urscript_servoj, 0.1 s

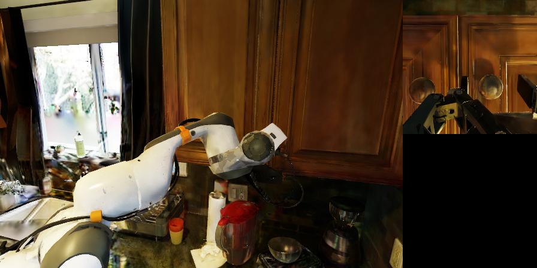R joints 26 17 -18 -70 65 133 -68, 772 261 597, 60 73 -32, -78 63 -2, 59. Camera 237 -407 856, 39 89 -23, 91 -41 0
servoj([0.4467, 0.2898, -0.3193, -1.2214, 1.1363, 2.3275, -1.1790])
rq_move(78)

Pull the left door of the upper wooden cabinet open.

servoj([0.4567, 0.3043, -0.3213, -1.2030, 1.1310, 2.3557, -1.1431])
